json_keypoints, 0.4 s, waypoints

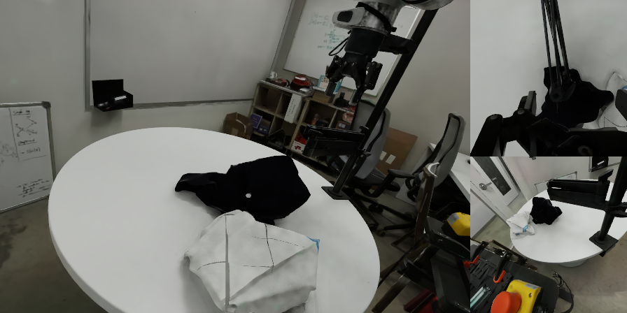R 504 -225 327, -1 0 -100, -81 58 1, 87. Camera 384 454 381, 44 -80 -41, -79 -56 26
{"arm": {"points": [505.9, -224.4, 447.3, 548.0, -256.0, 326.8, 460.7, -193.7, 327.7]}}

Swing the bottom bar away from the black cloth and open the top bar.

{"arm": {"points": [516.8, -236.8, 422.1, 563.3, -263.2, 302.1, 470.3, -209.9, 302.2]}}
